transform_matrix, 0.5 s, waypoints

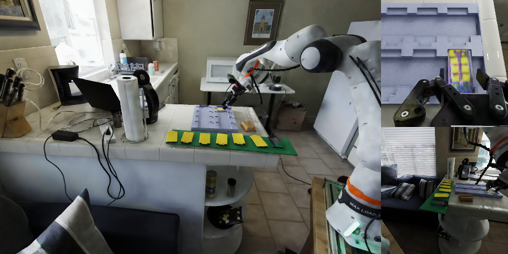R 678 -343 42, 50 29 -82, 49 -87 -1, 64. Camera 225 698 460, 50 -74 -45, -83 -56 1
matrix: 0.717 0.490 0.496 0.678 0.394 -0.872 0.292 -0.343 0.575 -0.014 -0.818 0.042; gripper: 0.064

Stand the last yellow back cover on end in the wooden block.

matrix: 0.711 0.498 0.496 0.680 0.406 -0.867 0.289 -0.344 0.574 -0.004 -0.819 0.030; gripper: 0.063
